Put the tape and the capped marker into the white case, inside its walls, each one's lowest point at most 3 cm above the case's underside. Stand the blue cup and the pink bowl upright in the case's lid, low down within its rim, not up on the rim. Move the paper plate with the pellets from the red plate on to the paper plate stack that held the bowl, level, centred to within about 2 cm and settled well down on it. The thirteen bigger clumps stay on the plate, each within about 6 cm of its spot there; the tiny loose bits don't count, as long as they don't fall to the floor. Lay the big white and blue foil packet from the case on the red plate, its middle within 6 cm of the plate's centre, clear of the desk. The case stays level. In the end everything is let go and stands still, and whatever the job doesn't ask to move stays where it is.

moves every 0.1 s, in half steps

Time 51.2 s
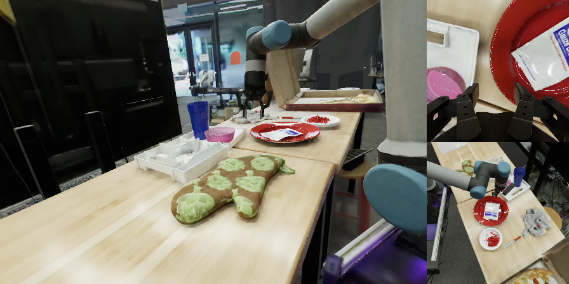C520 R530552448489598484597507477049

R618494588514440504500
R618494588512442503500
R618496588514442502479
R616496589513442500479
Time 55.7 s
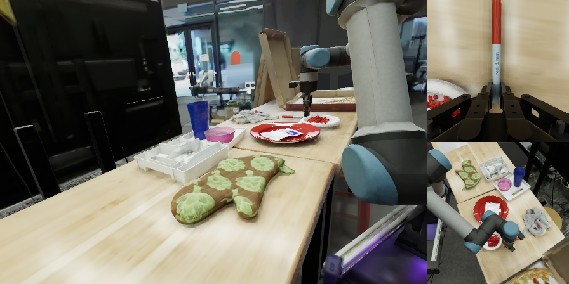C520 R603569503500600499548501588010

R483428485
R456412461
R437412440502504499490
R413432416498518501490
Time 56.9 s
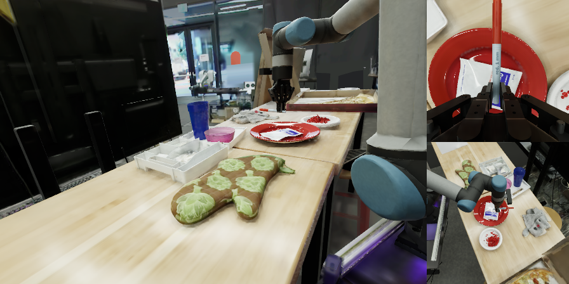C520 R557550459495599491585509551010

R393490394491544502490
R391490392491542502490
R394488392490544500490
R394488392490542500490
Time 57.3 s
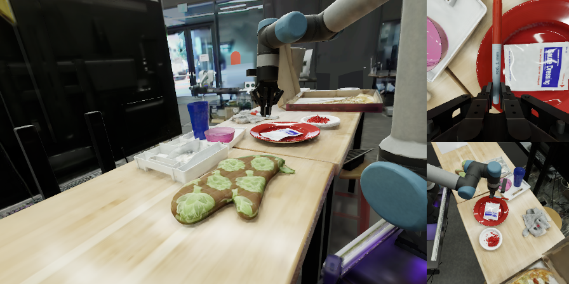C520 R538548440491599487596512526010

R394490392489544499490
R394490392489542499490
R395490394489542499490
R395490394489542499490
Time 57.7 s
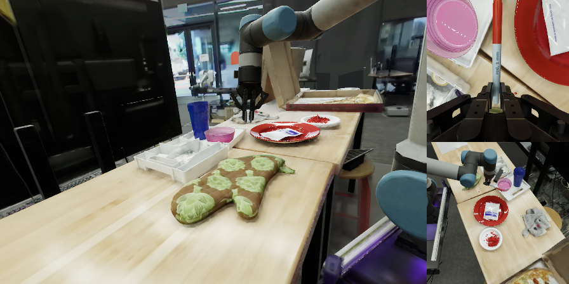C520 R519547421488598483599511498010

R395490394489542499490
R394490392488542497490
R394490395488542497490
R392490396488542497490
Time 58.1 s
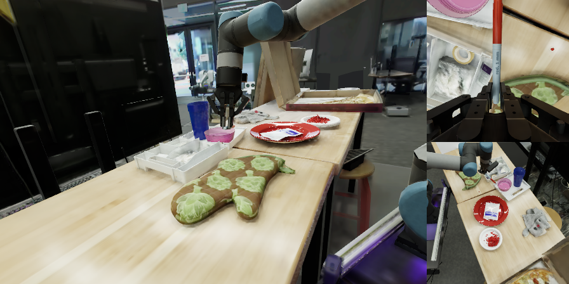C520 R500546402485597479595508471010

R392490396489542496490
R397490403489540496490
R404490408489538496490
R423496428490530497490
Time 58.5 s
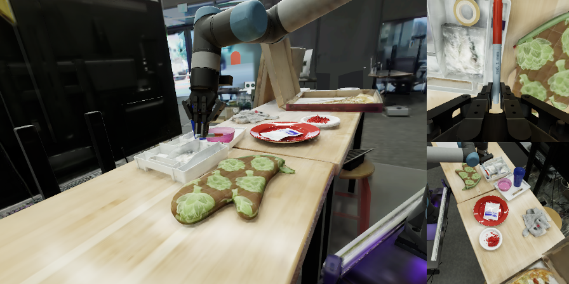C520 R482544384483596476586502448010

R440502443492522499490
R465514472494512499490
R480520485497506500490
R493516498
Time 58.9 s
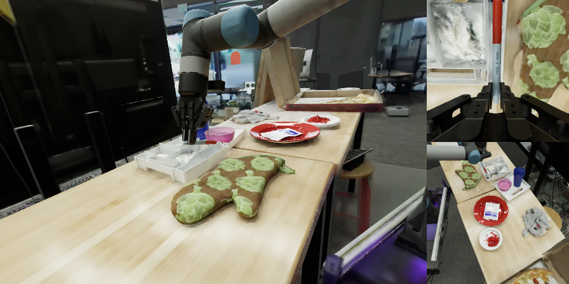C520 R476547379482595474581500442010

R497508500
hold
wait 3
R496508498500502500490
R493518498500504500490
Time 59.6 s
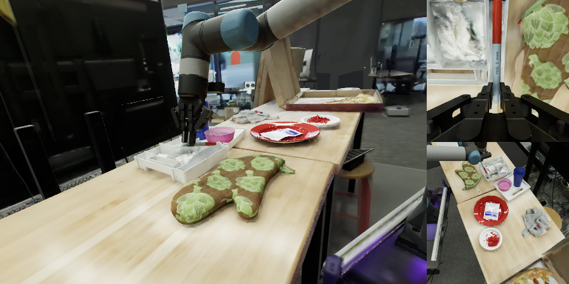C520 R476548379481595475581500441010

R493532498
R496538498500504500490
R498542497
R500542497
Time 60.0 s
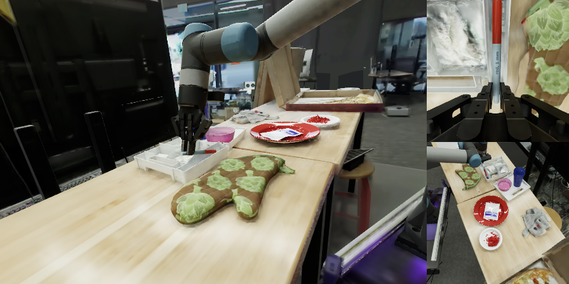C520 R475553379481595475579500439010

R500536497
R500530497
R502516499
R502508499
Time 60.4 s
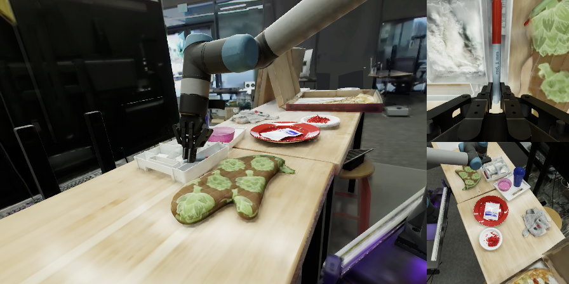C520 R475559379481595475580500439010

R502502499500500500514
R502500499500500500512
R502500499500500500512
hold
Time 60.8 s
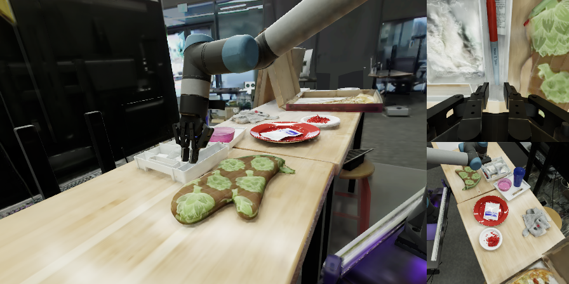C520 R475559378481595475580500439023

hold
hold
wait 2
R500486500
R500476500
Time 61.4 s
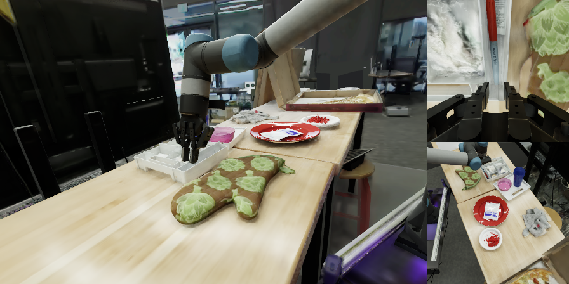C520 R475558378481595475580500439022

R509444495505500496500
R517420489509500493500
R541390478522500485540
R556380468529500479540
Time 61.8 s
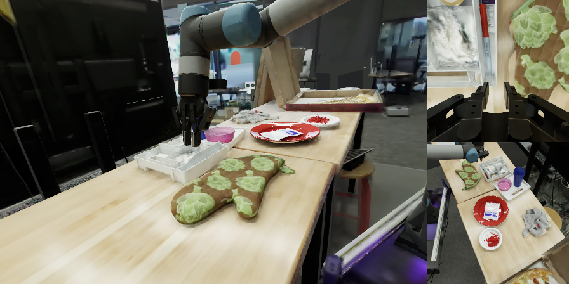C520 R478547376485597480579499439023

R561388467533500477540
R550402470528500480540
R533432481520500487537
R523450487514500492524
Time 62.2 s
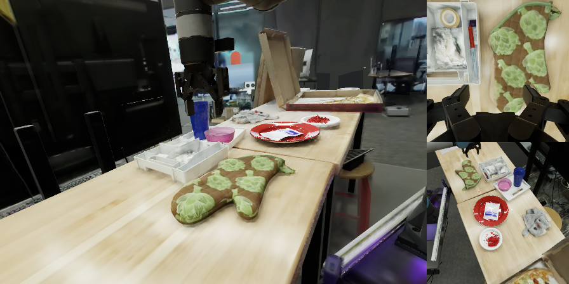C520 R489529370499600498579499439079

R509476495508500497511
R503486498
R498494501
R498496501
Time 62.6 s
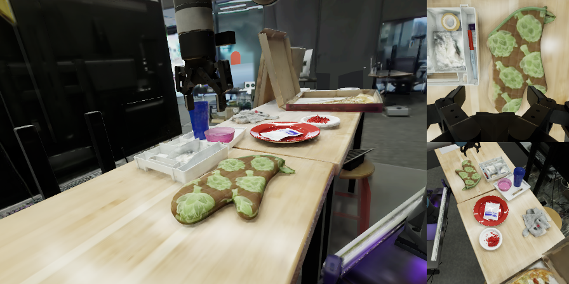C520 R490527370500600500579500439085

R498496501
hold
hold
hold
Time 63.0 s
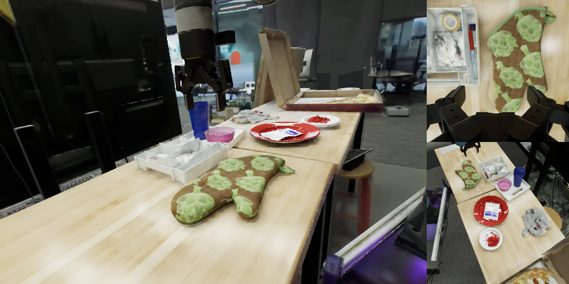C520 R490527370500600500579500439085

hold
hold
hold
hold
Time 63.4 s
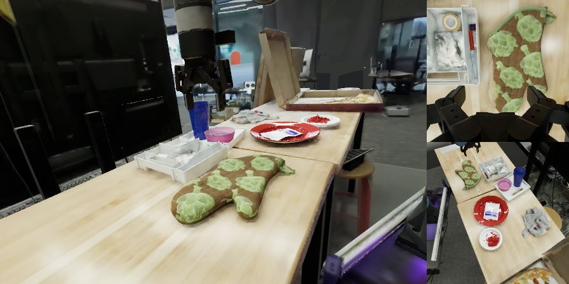C520 R490527370500600500579500439085

hold
hold
hold
hold
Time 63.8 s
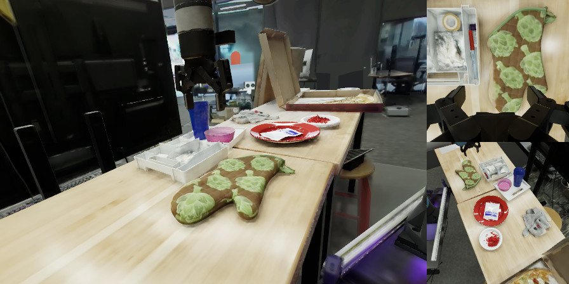C520 R490527370500600500579500439085

done
